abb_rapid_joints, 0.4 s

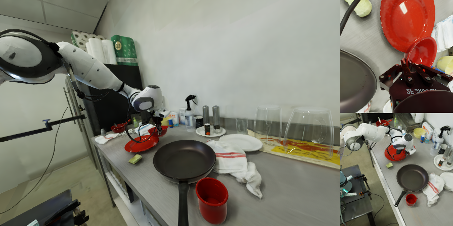R joints 3 31 -2 -99 26 138 14, 712 64 99, 18 29 -94, 47 81 34, 8. Camera 281 -538 394, 66 72 -22, 71 -70 -13
MoveAbsJ [3.3,31.3,-2.4,-98.5,26.0,137.6,13.9], vmax, fine, tool0;
g_MoveTo 7.8;

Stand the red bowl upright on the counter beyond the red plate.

MoveAbsJ [1.1,42.9,-3.6,-81.0,23.6,130.1,14.7], vmax, fine, tool0;
g_MoveTo 0.0;
